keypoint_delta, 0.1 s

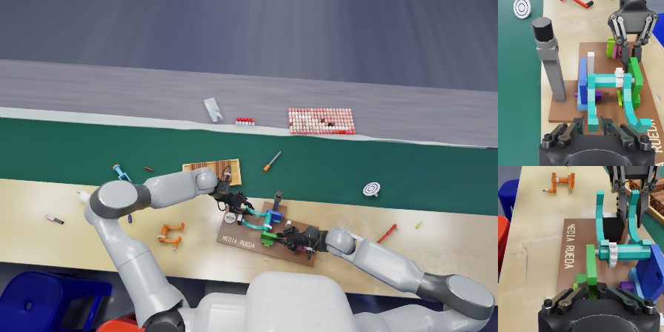R 116 1175 250, -68 71 18, 25 0 97, 12. L 25 1153 355, 66 73 -17, -25 0 -97, 27. Camera 1256, 1 90 45, 100 -1 0

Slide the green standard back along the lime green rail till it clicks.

R500500500503500512497500488 L498497501499500495501500504
